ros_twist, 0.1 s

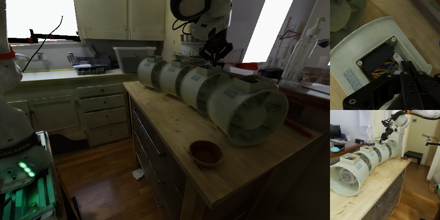R 717 -272 242, 57 21 -80, 57 -80 20, 5. Camera 141 -597 321, 60 66 -45, 75 -66 3

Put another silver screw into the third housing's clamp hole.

twist: {linear: {x: -0.007, y: 0.006, z: -0.028}, angular: {x: 0.00, y: 0.00, z: 0.00}}
gripper: {position: 0.000}
